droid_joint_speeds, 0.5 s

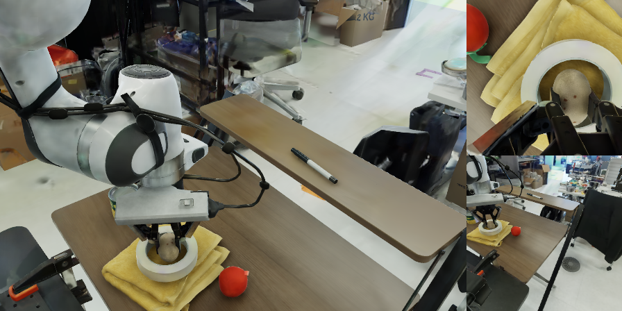R joints 2 36 7 -128 -16 164 -33, 514 106 53, 0 0 -100, -83 55 0, 30. Camera 252 -408 638, 52 64 -56, 78 -63 0

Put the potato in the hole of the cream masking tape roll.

[0.00, 0.00, 0.00, 0.00, 0.00, 0.00, 0.00, 1.00]
